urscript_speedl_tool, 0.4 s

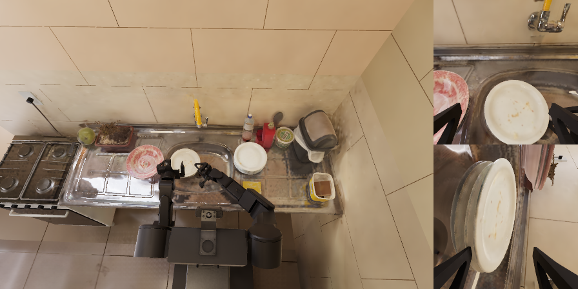R -129 1299 582, -85 21 49, -20 -98 9, 70. L -252 1132 538, 3 37 93, 100 1 -4, 99. Camera 1305, -1 87 50, 100 1 0

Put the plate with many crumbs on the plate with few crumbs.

speedl(in_tool([-0.001, 0.001, -0.045, 0.00, 0.00, 0.00]), a=5) # right
rq_move(74) # right
speedl(in_tool([0.000, 0.000, 0.000, 0.00, 0.00, 0.00]), a=5) # left
rq_move(2) # left
